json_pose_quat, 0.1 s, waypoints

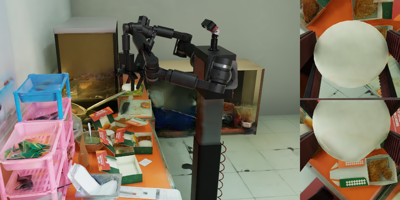R 441 18 299, 42 40 -82, 69 -73 -1, 81. L 470 46 299, 0 0 -100, 70 -71 0, 84. Camera 508 1778 859, -10 -93 -34, -99 10 0
{"right": {"position": [0.441, 0.018, 0.299], "rotation": [0.116, -0.885, -0.352, -0.281], "gripper": 0.081}, "left": {"position": [0.470, 0.046, 0.299], "rotation": [0.000, 0.925, 0.379, 0.001], "gripper": 0.084}}

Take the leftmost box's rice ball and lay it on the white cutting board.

{"right": {"position": [0.442, 0.018, 0.299], "rotation": [0.114, -0.885, -0.356, -0.279], "gripper": 0.077}, "left": {"position": [0.467, 0.043, 0.298], "rotation": [0.000, 0.927, 0.375, -0.001], "gripper": 0.082}}
